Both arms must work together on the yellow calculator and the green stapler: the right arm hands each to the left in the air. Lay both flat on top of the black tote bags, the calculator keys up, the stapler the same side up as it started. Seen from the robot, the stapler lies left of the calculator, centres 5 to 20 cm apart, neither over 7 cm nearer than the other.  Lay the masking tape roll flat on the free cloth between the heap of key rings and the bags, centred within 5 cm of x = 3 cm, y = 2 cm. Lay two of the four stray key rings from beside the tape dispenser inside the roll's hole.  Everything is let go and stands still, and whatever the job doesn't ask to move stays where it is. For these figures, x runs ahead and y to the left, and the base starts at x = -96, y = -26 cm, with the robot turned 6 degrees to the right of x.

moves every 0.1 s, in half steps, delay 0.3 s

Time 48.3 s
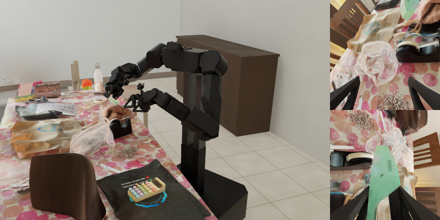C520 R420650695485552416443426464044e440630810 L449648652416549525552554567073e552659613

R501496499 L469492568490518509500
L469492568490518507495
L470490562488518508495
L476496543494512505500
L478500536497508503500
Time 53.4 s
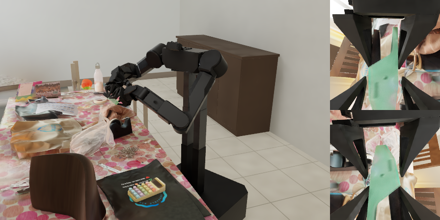C520 R420649695486552416443426464044e440630810 L422649691416539538553575539042e519655626

L500504494499500499460
L500504494
L500502494
L500502497
hold
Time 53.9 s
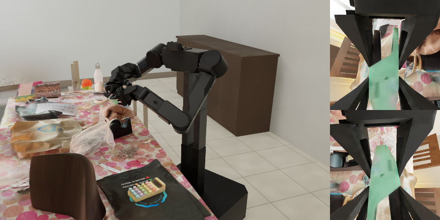C520 R420649695486552416443426464044e440630810 L422649691416539539553575539042e519655625

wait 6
R500500500500500500535
R500502500500500500535
R500502500500500500531
R503502500501500499511 L500490508
L499486511
L499488511
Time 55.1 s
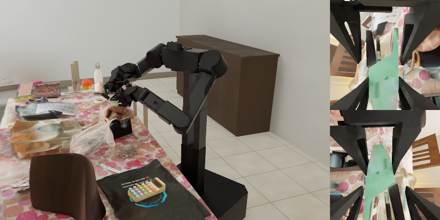C520 R420649695486551415443426465076e440630810 L423652689417542537555574538042e519655625

L498492507
L500492506
R496496520 L511494488
R492488539 L521494470504500502490
R484494557503508497500 L534494454506496500490
R484500557503510495500 L537504440506492497490
R479506557500516492494 L540506445509492495490
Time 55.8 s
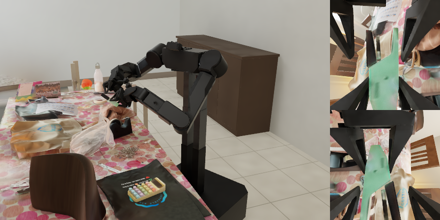C520 R418646697486550415444424465077e442629812 L424650688417540539555574540042e521655623

R474516558499524487494 L539508451513490494490
R471526561500530482490 L539508451513490494490
R464528562500532482494 L540508448513490494490
R461530562501532483492 L540506445512490495490
R464530562501532480494 L541508447512490495490
